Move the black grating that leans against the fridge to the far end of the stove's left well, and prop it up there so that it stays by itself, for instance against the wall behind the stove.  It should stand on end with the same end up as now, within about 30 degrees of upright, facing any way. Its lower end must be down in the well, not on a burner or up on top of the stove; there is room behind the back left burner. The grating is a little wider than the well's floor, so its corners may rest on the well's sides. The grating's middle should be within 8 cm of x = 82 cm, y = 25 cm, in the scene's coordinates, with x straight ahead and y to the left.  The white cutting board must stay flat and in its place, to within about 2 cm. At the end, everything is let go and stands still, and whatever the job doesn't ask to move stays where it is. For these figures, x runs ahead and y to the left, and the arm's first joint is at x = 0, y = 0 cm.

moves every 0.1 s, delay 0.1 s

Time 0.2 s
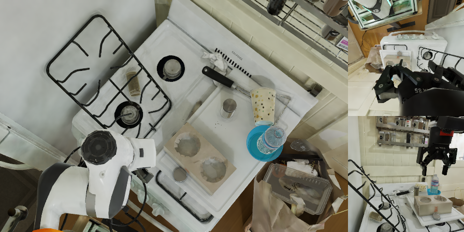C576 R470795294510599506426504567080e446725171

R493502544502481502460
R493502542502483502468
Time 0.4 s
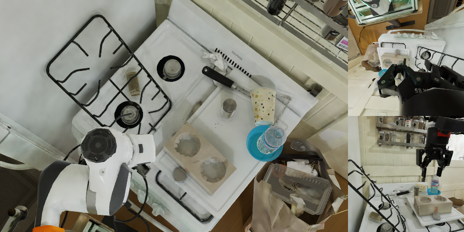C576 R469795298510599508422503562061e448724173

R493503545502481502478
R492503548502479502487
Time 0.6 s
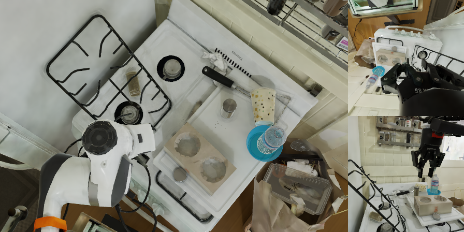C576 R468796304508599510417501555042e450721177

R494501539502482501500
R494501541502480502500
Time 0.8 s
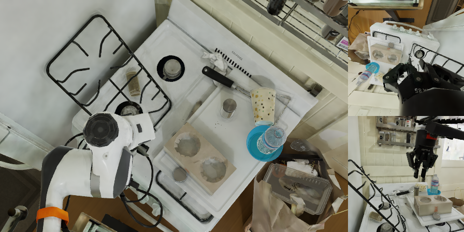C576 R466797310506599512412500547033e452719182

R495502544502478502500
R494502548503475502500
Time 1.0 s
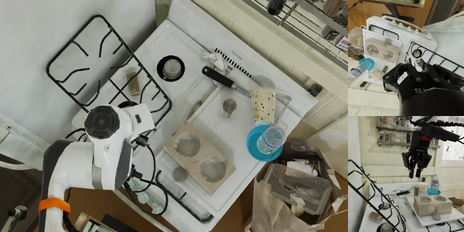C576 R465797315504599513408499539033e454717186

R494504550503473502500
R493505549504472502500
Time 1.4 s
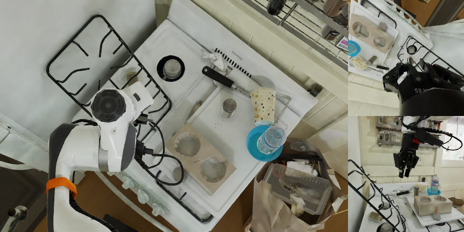C576 R463799327498598517401496514033e459714197

R493505543504473502500
R493505540504473503500
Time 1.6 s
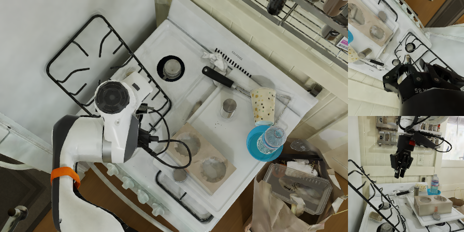C576 R462800333496598518400495500033e462713202

R492505538504473504500
R491505535504472504500
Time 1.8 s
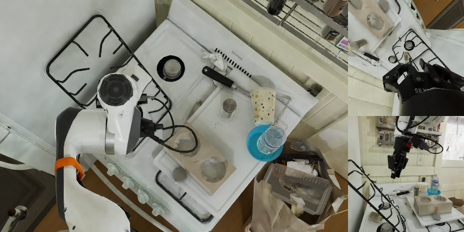C576 R461801338492598519401495487033e464713207

R492505533504472504500
R492506530505473504500
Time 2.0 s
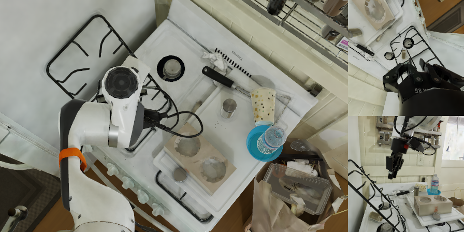C576 R460802342488598519404494473033e465713212

R492506529505473504500
R493506526505473504500
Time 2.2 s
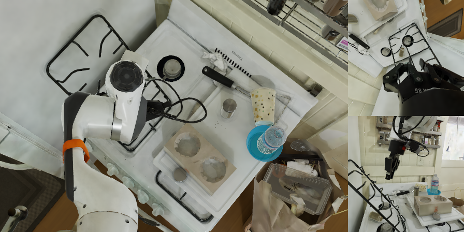C576 R459803345484597518409493460033e467713216

R493506523505474503500
R495504518504480503500
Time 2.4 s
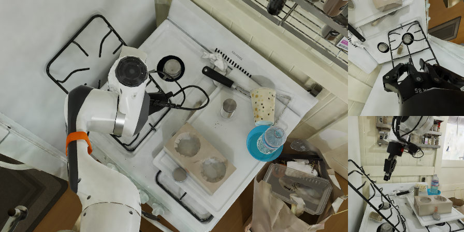C576 R458805348481597518415492448033e468713220

R495503514504482503500
R495502512504483503500
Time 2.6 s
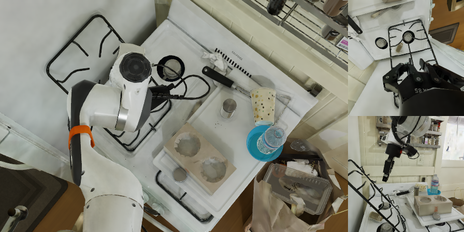C576 R457806350478596517421493440033e468714222

R495502510503483503500
R496503508503481503500
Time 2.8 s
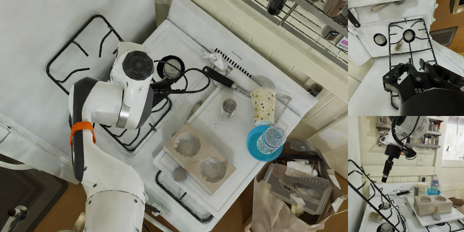C576 R457807352476596517426493433033e469714224

R495504507503479503500
R496503505502482503500
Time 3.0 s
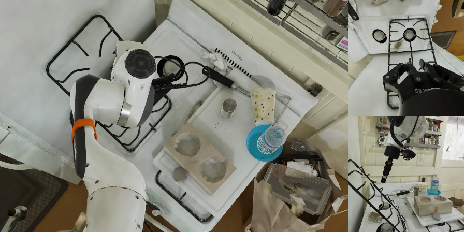C576 R456808352474595516432494427033e469715226

R497500504501488503500
R498498503501493502500
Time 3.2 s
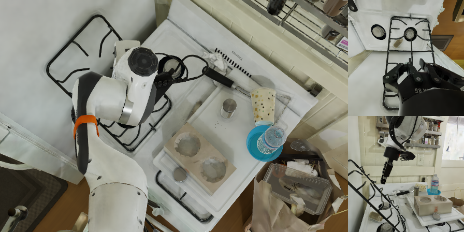C576 R456809353472595515439494421033e470715228

R498496502501496502500
R498495501500497502500
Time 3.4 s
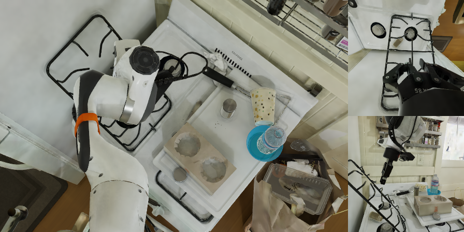C576 R456810353471595514441494419033e470715228

R498495500
R499496500
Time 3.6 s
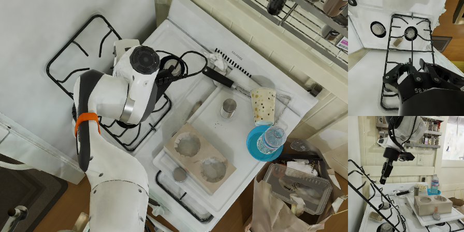C576 R455809353471595514442494419033e470715228

R500497501
R500499500
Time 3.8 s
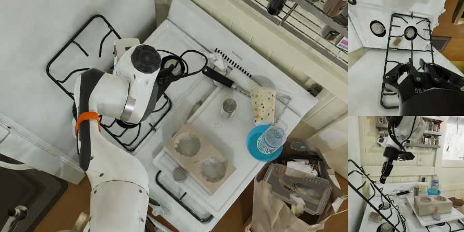C576 R455809354470594514443494418033e470715228

hold
hold
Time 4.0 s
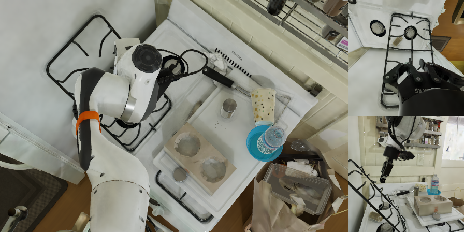C576 R455808354469594514443494418033e470715229

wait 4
R499506501
R498513503
R496522504
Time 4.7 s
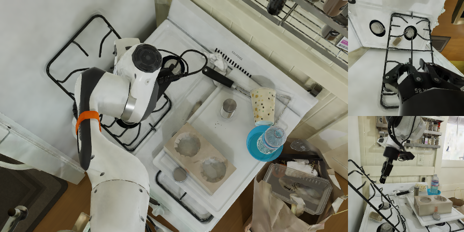C576 R455809353469594513443493418033e470715229

R495527506500501499500
R495529508
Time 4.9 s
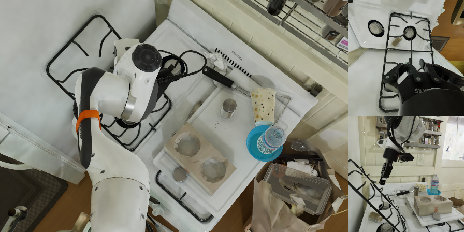C576 R455811354469594512443492418033e471716230

R497522506
R497519505
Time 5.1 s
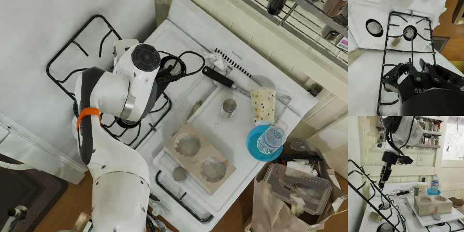C576 R454815354469594511444491418033e471716233

R497515504502501498500
R497514503503501498500
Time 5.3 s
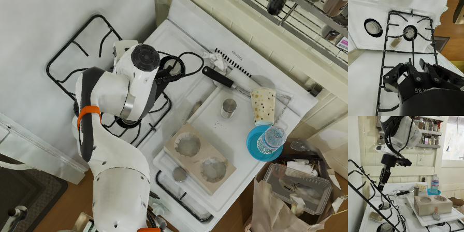C576 R453818355469594511443491418033e471717234

R497513503503501498500
R498513502503501498500
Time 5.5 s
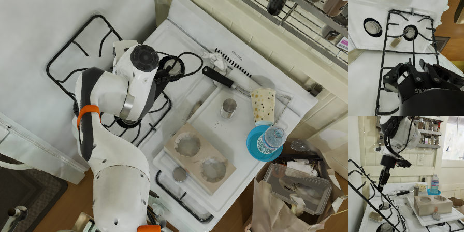C576 R453819356469594511443491418033e471717235

R498513502502501498500
R497513502
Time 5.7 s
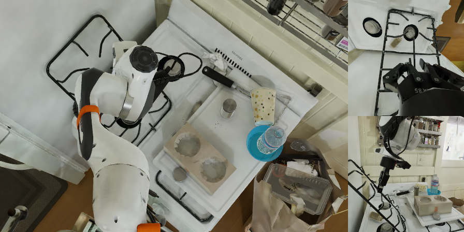C576 R452821356469594511443491418033e471718236

R498511502
R499508501503501499500
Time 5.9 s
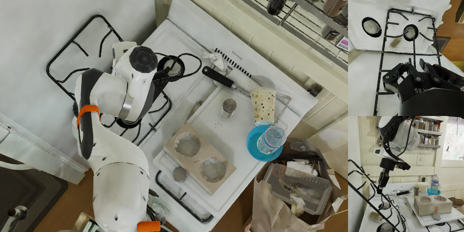C576 R452822356469594511443491418033e471718237

R500505501503501499500
R500503500503501499500
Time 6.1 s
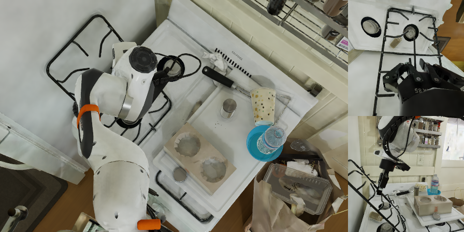C576 R452823356469594511443491418033e471718237

R499502500503501499500
R499502500503501499500
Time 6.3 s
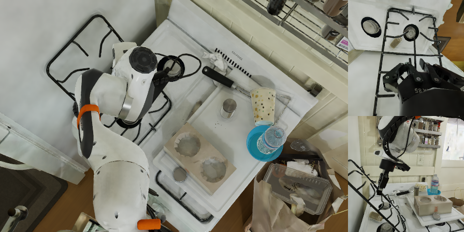C576 R452823356469594511443491418033e471718237

R499502499
R500500498
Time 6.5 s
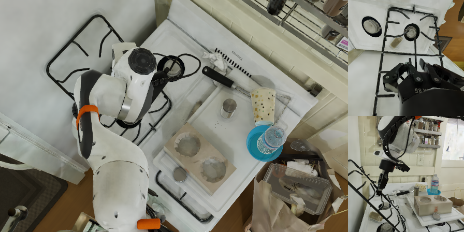C576 R451824357469594513443493418033e471718237

R502498498
R503497498
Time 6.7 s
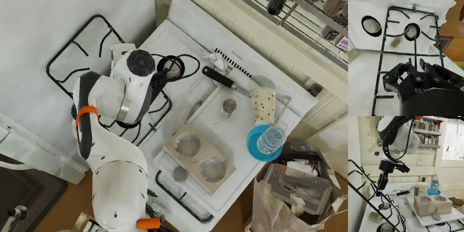C576 R451825357470594513443493418033e471718237

R503497498
R501497498
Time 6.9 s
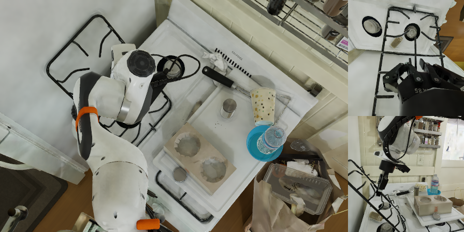C576 R452824357470594514442494418033e471718237

R500499499
hold
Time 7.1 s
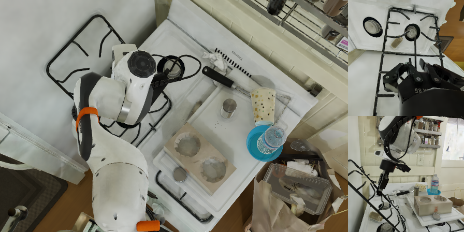C576 R452824356470594514442494419033e471718236

hold
R499502500499500500467
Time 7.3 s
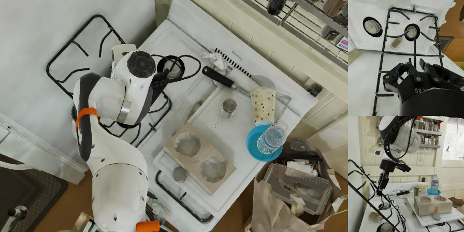C576 R452824356470594514442494419033e471718236

R499503500499500500467
R499503500499500500471
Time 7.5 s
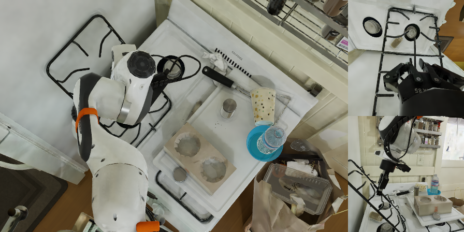C576 R452824356470594514442494419025e471718236

R499502501499500500481
R499502501499500500490
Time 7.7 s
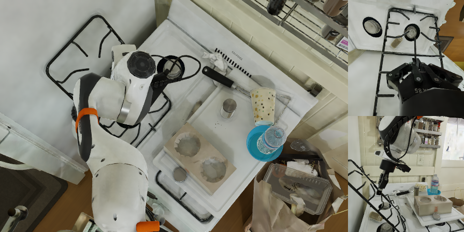C576 R452824356470594514442494419009e471718236

R499502501499500500493
R499502501499500500493
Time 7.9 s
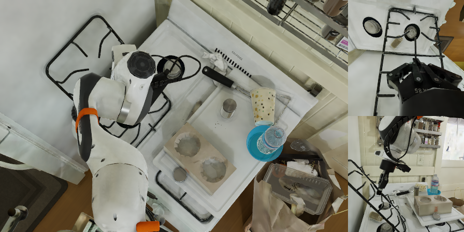C576 R452824356470594514442494419008e471718236

R499502501499500500493
R499502501
R499502501
R499502501
R499502501
R499502501
R499502501
R499498500
R500494500
R501483500500501501493
R502471499501501502493
R506452500503504504493
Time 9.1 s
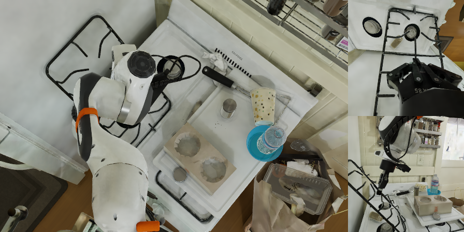C576 R452824356470594514442493418008e471718236

R511433502505507505493
R518417506509514507493
